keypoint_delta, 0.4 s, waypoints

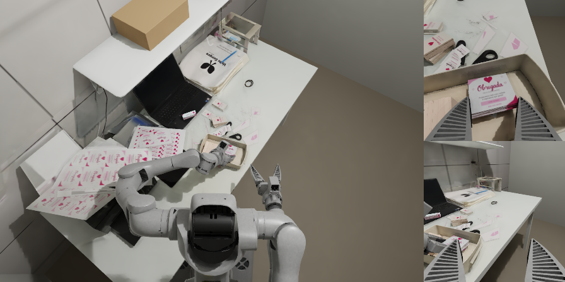R 261 1169 469, 0 38 92, 100 1 0, 119. L 91 1323 612, 34 79 51, 83 0 -56, 81. Camera 1374, 0 89 46, 100 0 0

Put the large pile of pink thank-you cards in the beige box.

L500503502510499494490499507
